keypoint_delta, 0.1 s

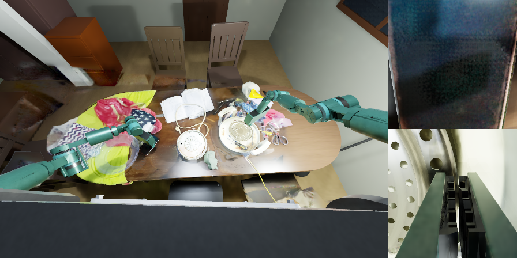R 401 833 506, 0 100 0, 86 0 51, 4. L -332 854 366, 0 100 0, 87 0 -49, 79. Base. Camera 889, -1 87 49, 100 1 0

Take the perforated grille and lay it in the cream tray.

R500504499503501501496501496 L502503500503499497495499502 B500500500
